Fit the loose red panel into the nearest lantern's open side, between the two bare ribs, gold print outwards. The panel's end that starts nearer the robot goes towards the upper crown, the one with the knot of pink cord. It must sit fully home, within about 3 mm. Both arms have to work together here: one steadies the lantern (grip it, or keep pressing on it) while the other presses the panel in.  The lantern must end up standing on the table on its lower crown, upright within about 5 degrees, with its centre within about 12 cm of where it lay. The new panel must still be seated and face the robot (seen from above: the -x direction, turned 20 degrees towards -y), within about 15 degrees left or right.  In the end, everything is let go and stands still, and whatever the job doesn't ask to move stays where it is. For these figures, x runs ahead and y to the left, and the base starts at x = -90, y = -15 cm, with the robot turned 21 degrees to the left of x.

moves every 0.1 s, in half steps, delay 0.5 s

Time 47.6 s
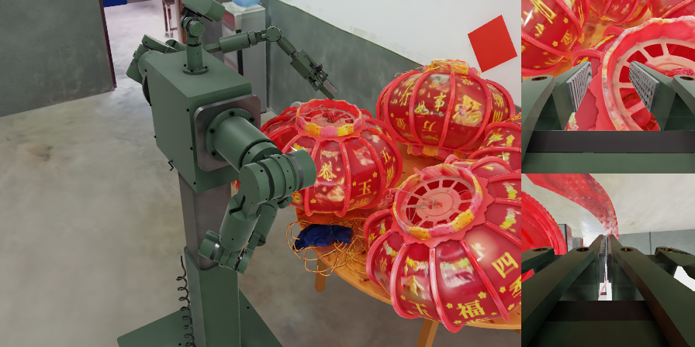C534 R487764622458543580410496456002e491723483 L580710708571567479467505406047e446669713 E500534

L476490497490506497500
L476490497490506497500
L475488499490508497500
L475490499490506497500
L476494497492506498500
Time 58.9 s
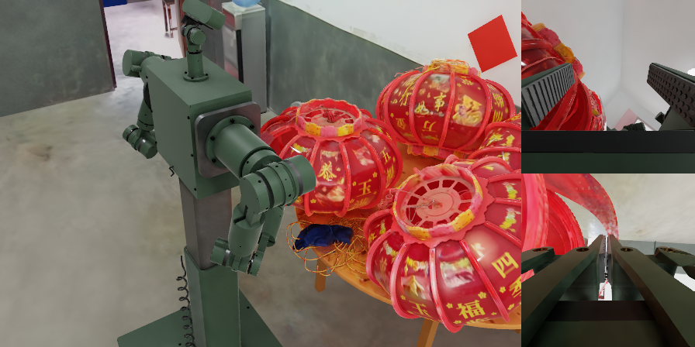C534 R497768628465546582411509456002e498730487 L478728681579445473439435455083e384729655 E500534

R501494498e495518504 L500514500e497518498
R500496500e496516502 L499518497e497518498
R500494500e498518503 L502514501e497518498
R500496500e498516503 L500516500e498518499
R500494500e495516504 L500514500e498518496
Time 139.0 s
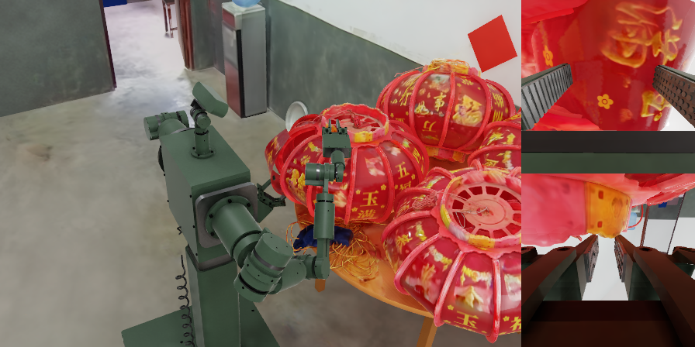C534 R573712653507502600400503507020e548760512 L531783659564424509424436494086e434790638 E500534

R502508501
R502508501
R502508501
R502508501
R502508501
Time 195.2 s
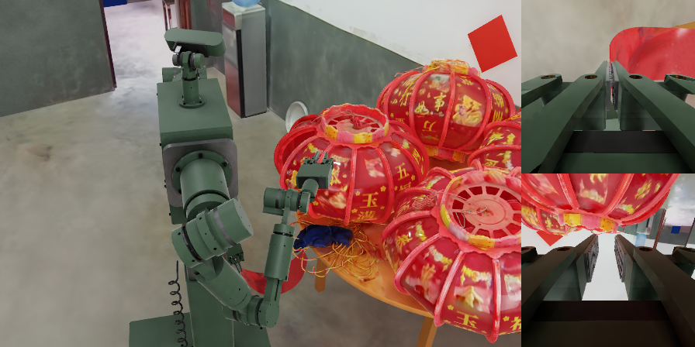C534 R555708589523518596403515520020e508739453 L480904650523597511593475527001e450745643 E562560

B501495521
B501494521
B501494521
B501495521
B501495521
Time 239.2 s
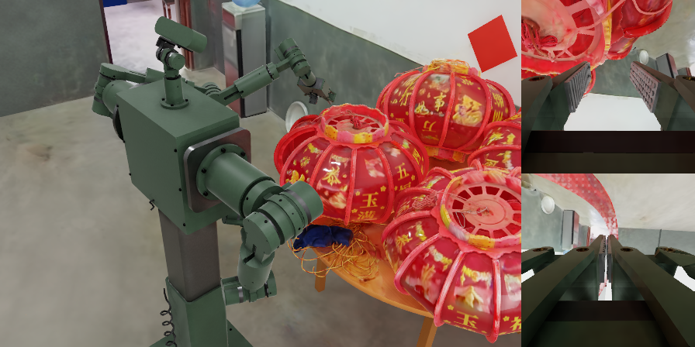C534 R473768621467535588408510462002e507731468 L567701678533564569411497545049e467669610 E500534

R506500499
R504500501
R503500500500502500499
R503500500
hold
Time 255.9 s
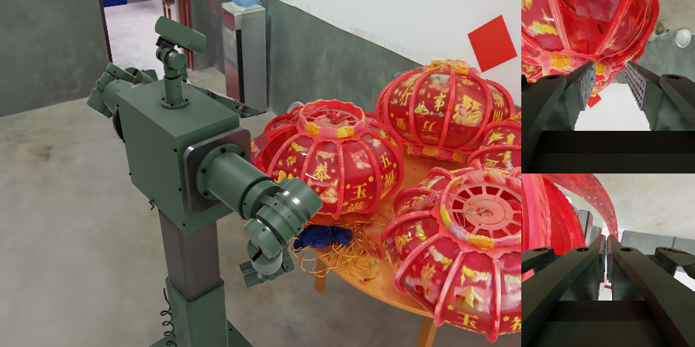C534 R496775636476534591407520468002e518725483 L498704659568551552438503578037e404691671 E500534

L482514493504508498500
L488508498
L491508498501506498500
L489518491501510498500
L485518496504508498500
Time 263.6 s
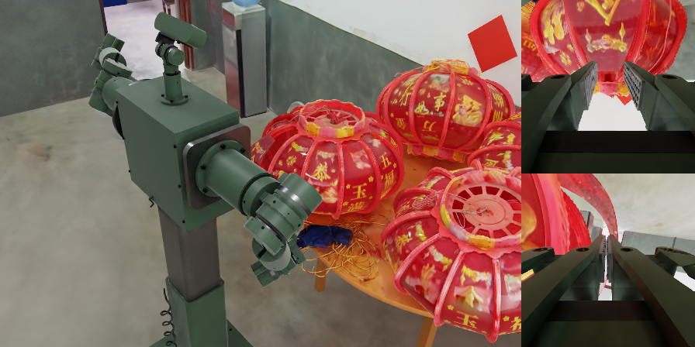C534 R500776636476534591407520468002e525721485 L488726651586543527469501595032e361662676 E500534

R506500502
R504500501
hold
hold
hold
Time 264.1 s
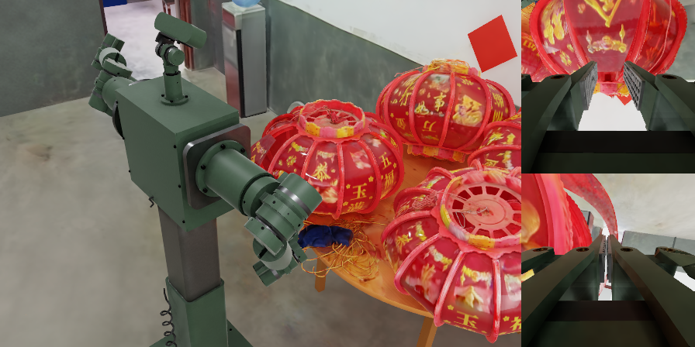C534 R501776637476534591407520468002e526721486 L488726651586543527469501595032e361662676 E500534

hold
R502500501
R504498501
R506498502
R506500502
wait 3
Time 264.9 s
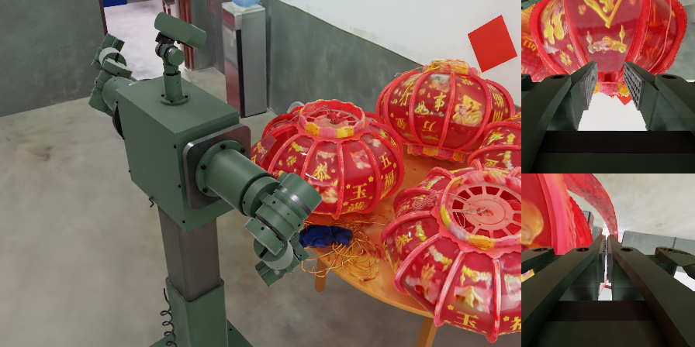C534 R502776637476534591407520468002e527720486 L488726651586543527469501595032e361662676 E500534

hold
hold
R502498501
R504498501
R504498501
R504498501
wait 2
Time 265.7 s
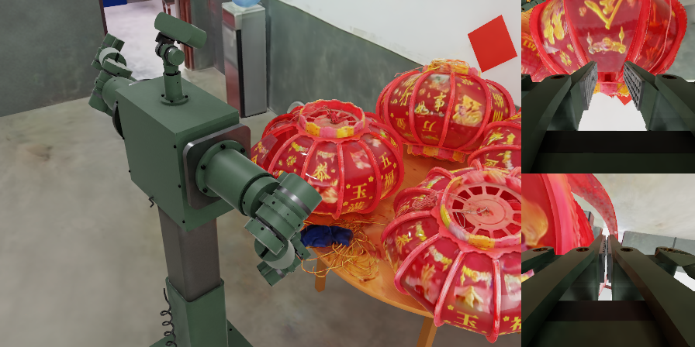C534 R503776637476534591407520468002e528720487 L488726651586543527469501595032e361662676 E500534

hold
hold
hold
R502500501
R503500503
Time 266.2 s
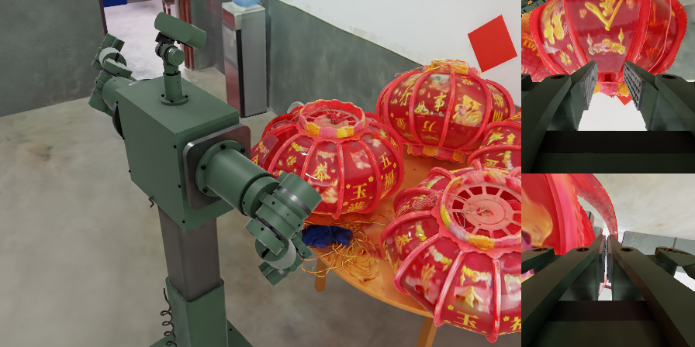C534 R504776637476534591407520468002e529719487 L488726651586543527469501595032e361662676 E500534

R504500501
R504498501
hold
hold
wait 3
R504500501
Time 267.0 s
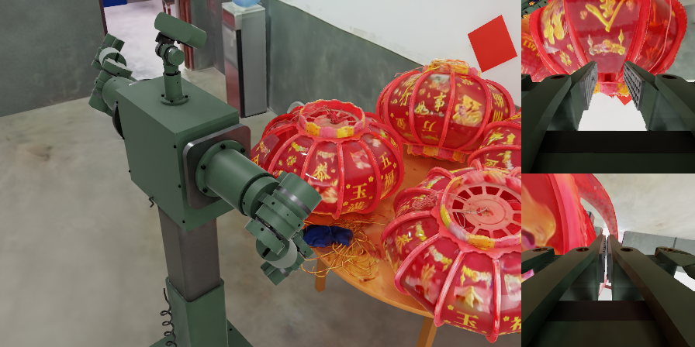C534 R505776638476534591407520468002e530719488 L488726651586543527469501595032e361662676 E500534

R504500501
R504500501
R504498501
hold
hold
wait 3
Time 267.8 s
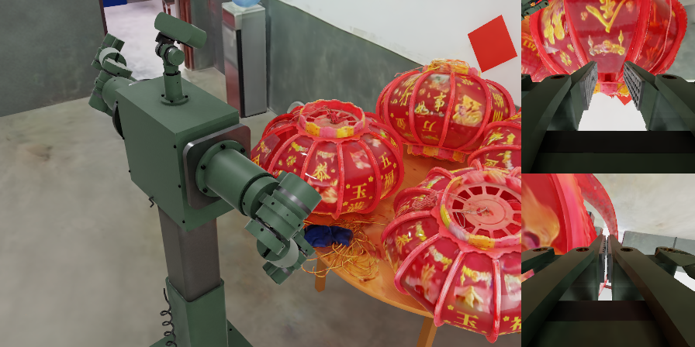C534 R506776638476534591407520468002e531718488 L488726651586543527469501595032e361662676 E500534

R502500501
R504500501
R506500502
R506500502
R502498501
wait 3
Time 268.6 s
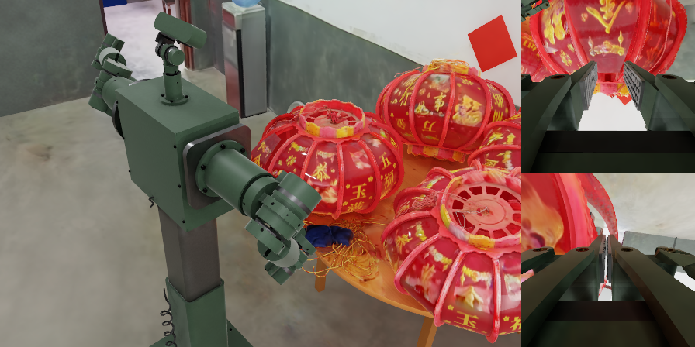C534 R506776638476534591407520468002e532718488 L488726651586543527469501595032e361662676 E500534

hold
R498500499
R496500499
R494500498
R494500498
R496502499
R496502499
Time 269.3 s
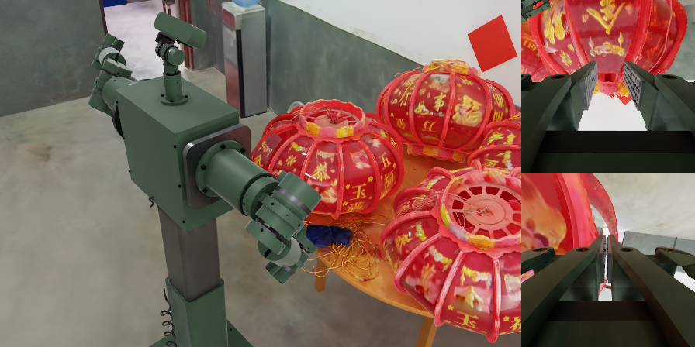C534 R507776638476534591407520468001e532718489 L488726651586543527469501595032e361662676 E500534

R494500498
R495500496
R497500497
R496502499
R496502499
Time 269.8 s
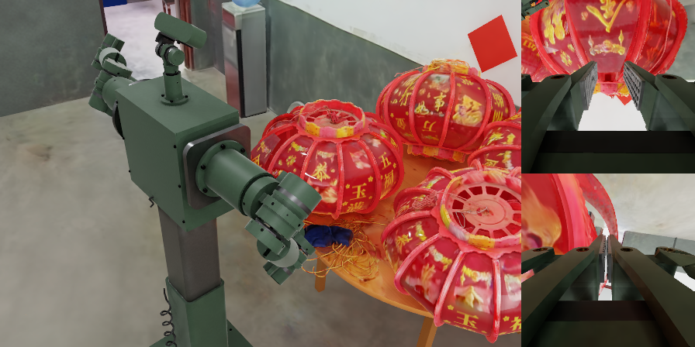C534 R505777638476534591407520468002e531718488 L488726651586543527469501595032e361662676 E500534

R496500499
R496500499
R497500497
R497500497
hold
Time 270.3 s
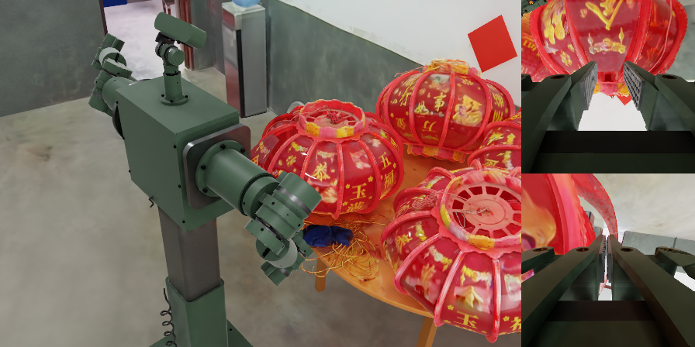C534 R504777638476534591407520468002e530719488 L488726651586543527469501595032e361662676 E500534

hold
hold
hold
R500502500
R500504500
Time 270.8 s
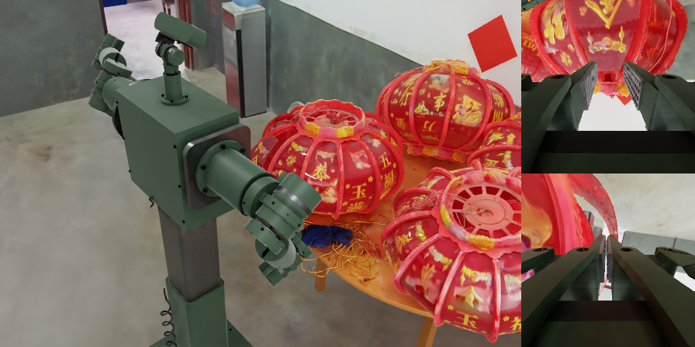C534 R503777637476534591407520468002e529719487 L488726651586543527469501595032e361662676 E500534

hold
R500502500
R500502500
hold
hold
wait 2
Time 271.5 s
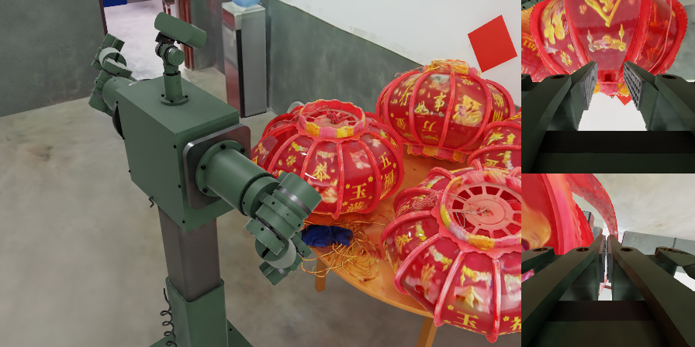C534 R503778637476534591407520468002e529719488 L488726651586543527469501595032e361662676 E500534

hold
R500502500
R500504500
hold
R500502500
R500504500
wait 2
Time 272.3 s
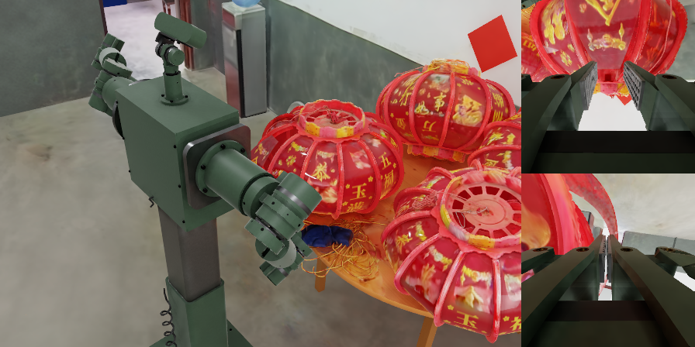C534 R503778637476534591407520468002e529719488 L488726651586543527469501595032e361662676 E500534

hold
hold
hold
R500500500
R500502500
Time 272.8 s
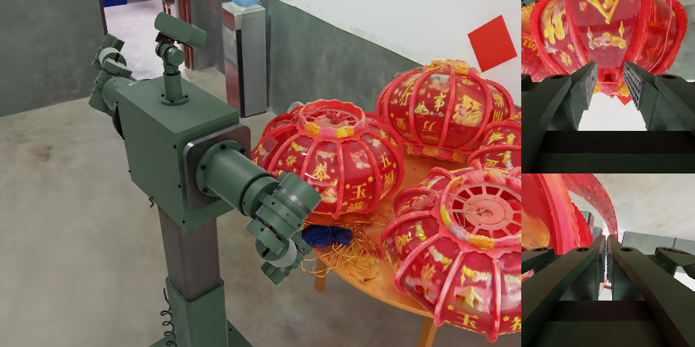C534 R503779637476534591407520468002e529718488 L488726651586543527469501595032e361662676 E500534

hold
R500502500
R500504500
hold
hold
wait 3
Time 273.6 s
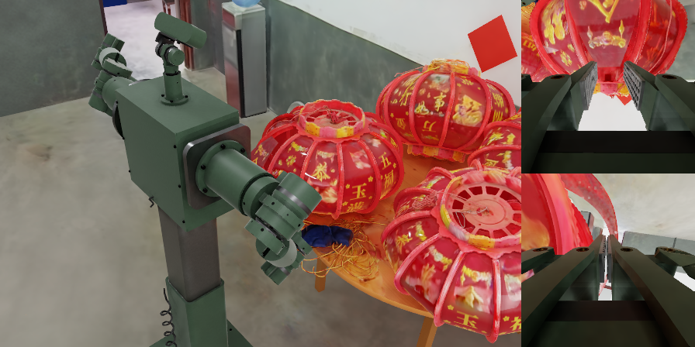C534 R503780637476534591407520468002e529718488 L488726651586543527469501595032e361662676 E500534

R494494498
R488488495501500498499
R490484497503500497499
R493482496
R496480499
R500478500501500498499
R500478500
R500480500
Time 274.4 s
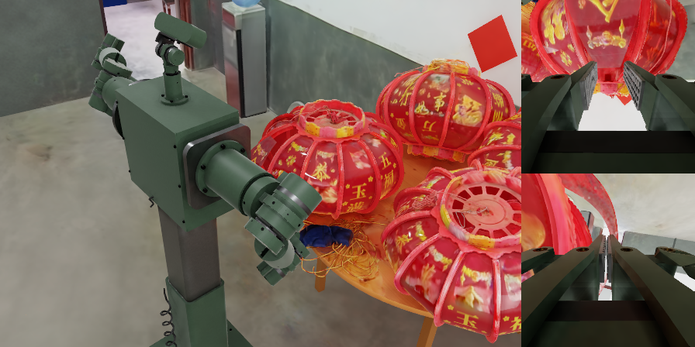C534 R502778637477534591408522468002e527720487 L488726651586543527469501595032e361662676 E500534

R500488500
hold
hold
hold
R502500501
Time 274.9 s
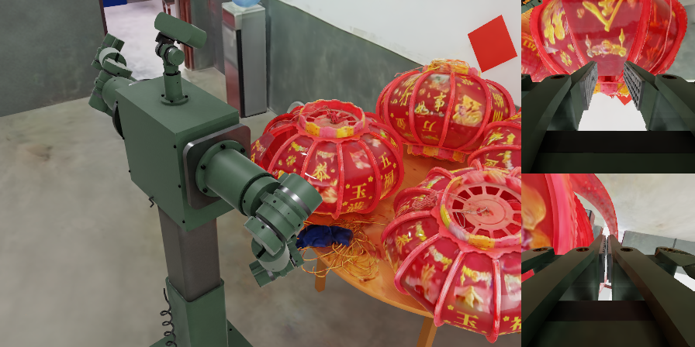C534 R502772636477534591408523468002e524722484 L488726651586543527469501595032e361662676 E500534

hold
R504498501
R506500502
hold
hold
hold
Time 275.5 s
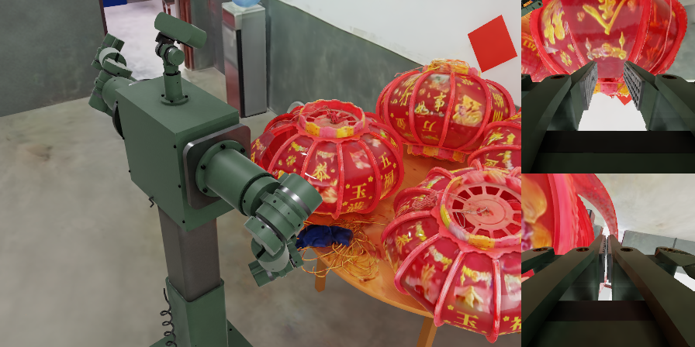C534 R502772637477534591408523468002e524722484 L488726651586543527469501595032e361662676 E500534

hold
hold
R503498503
R505498504
R503498503
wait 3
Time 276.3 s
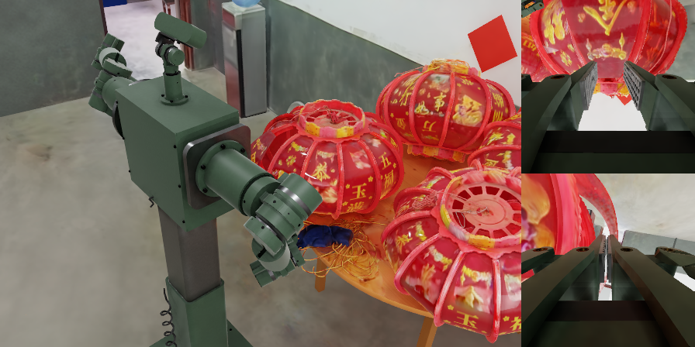C534 R502772637477534591408523468002e525722484 L488726651586543527469501595032e361662676 E500534

hold
R502500501
R504500501
R504500501
R504500501
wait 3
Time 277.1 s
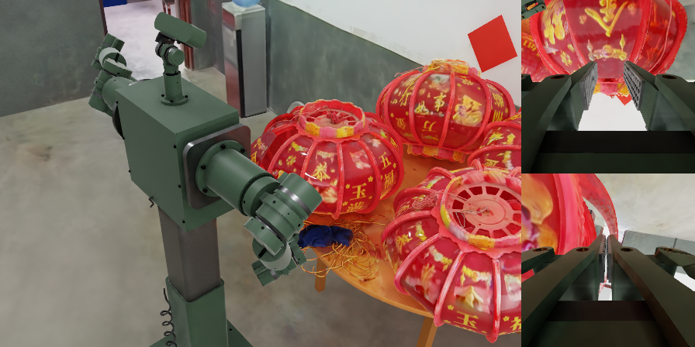C534 R503772638477534591408523468002e526721485 L488726651586543527469501595032e361662676 E500534

hold
R502498501
R504498501
R504498501
R504500501
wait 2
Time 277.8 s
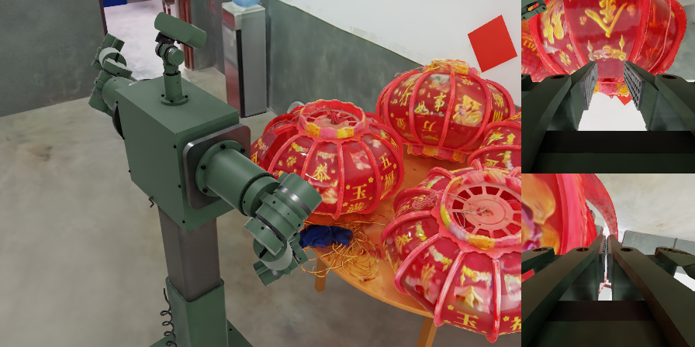C534 R504772638477534591408523468002e527721485 L488726651586543527469501595032e361662676 E500534

hold
hold
R497498500500500497499
R494498498
R490498497501498498499
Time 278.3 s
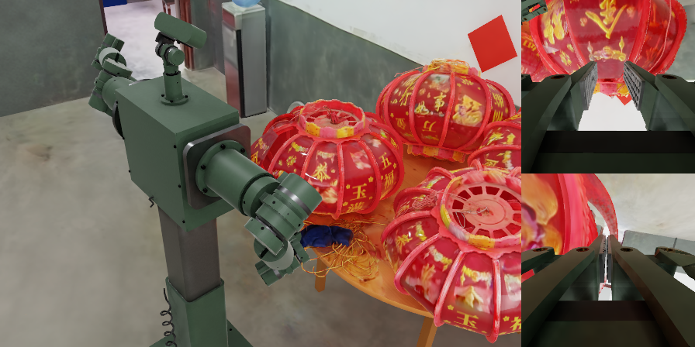C534 R504772638477534591408523468001e527721485 L487726651586543527469501595032e361662676 E500534

R491500498
R496500499
R496492499501500498499
R496488499
R497484500501500498499
R500480500
R500488500
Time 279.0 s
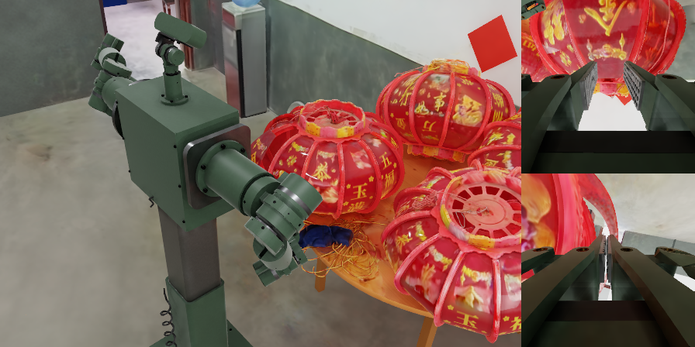C534 R503772637477534591409524468002e526722485 L487726651586543527469501595032e361662675 E500534

hold
hold
hold
hold
hold
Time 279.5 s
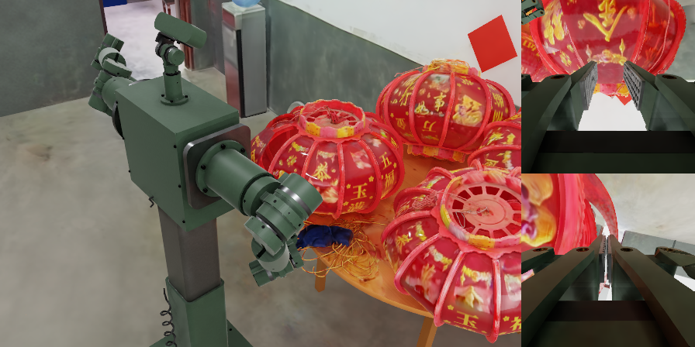C534 R503769637477533592409526468002e524722483 L487726651586543527469501595032e361662675 E500534

R502498501
hold
R502500501
R504500501
hold
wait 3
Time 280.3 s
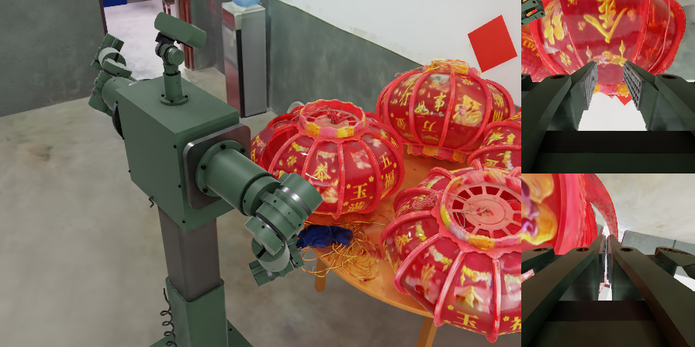C534 R503769638477533592409526468002e524722483 L487726651586543527469501595032e361662675 E500534

R502500501
R503500503
R504498501
R504498501
hold
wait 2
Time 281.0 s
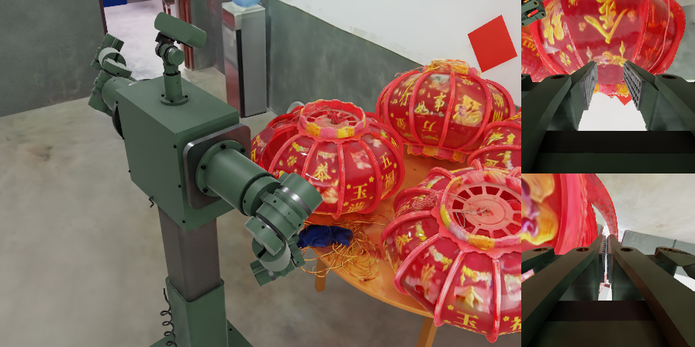C534 R503769638477533591409526468002e525722484 L487726651586543528469501595032e361662675 E500534

hold
R493498496 L497502500506500499500
R485498493 L497504500511500499500
R487492494502502501499 L495510496518500500500
R490486497 L493512496524502499500
R494484498500500503499 L491516495527502499500
R498480499 L488518498533500498500
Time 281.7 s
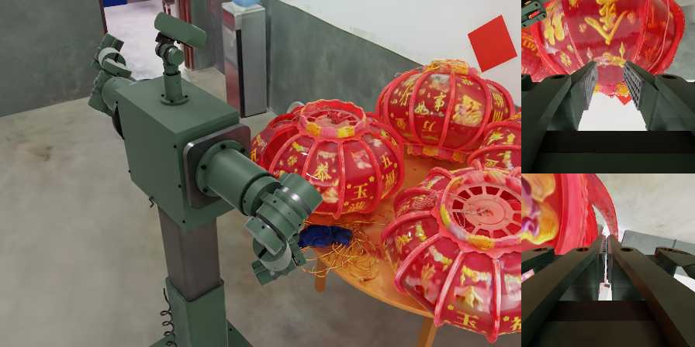C534 R503769637477533591409526468002e524722483 L487726651586541529469498595032e362665675 E500534

R498488499 L489520494531502500500
R497496500 L491520495530502499500e531542494
L491518498531502497500e532542493
L494516495533502498500
L491518498531500500511
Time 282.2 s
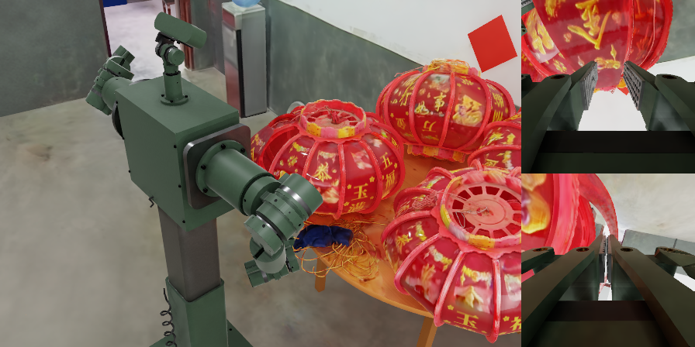C534 R502766637477533592409525468002e521724482 L485729652587531538469475592032e367674675 E500534

L493520496530500499511
L494518498533502498514
L493518499531502500509
L494518501530500499512
L496516499533502498509
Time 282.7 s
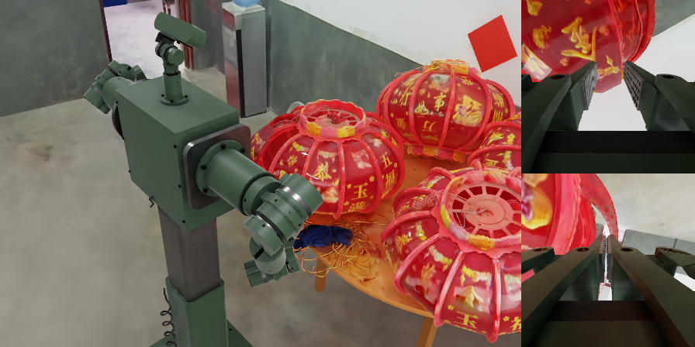C534 R501765636477533592408525469002e521724481 L483734652588515545469446578037e373688671 E500534

L496518499533502498512
L496518499533500498509
L496516499533500498512
L497516500530502499509
L498510499516502500506
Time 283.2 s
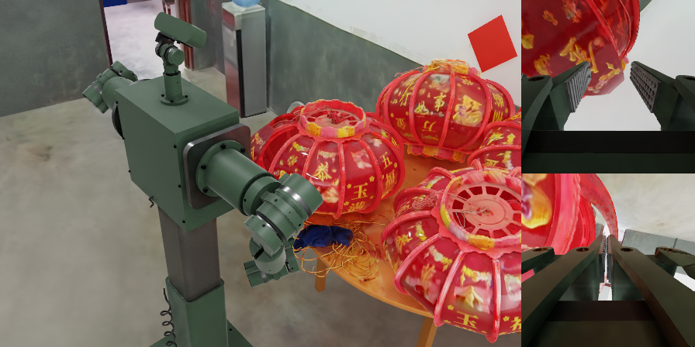C534 R501765636477533592408525469002e521724481 L481738652588500547469426560052e375697667 E500534

L498508499516500500509
L500510500524500499508
L500510500520500498507
L498508499517500498510
L498508499518500500509
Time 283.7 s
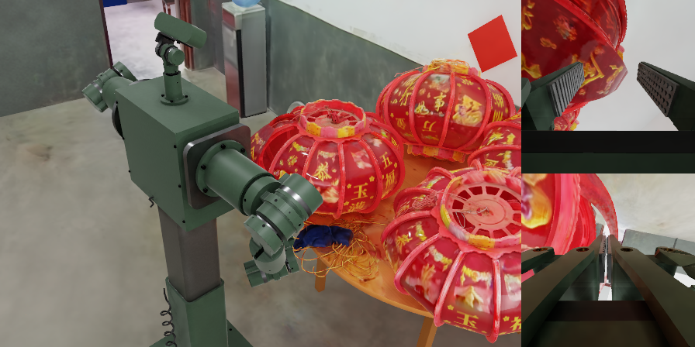C534 R501765636477533592408525469002e521724481 L481742652589487544468414539065e378704662 E500534

L500508500518500500507
L500506500514502499500
L500506500511502499508
L501506498511500499508
L501506498511500499507
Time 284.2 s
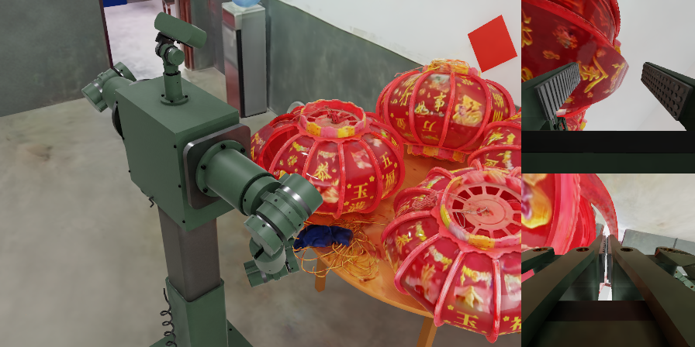C534 R501765636477533592408525469002e521724481 L480744652589477540467408520077e380708659 E500534

L500504500511500499500
L500504500511500499500
L500504500510500500500
L500504500508500499500
L501504498508500499500
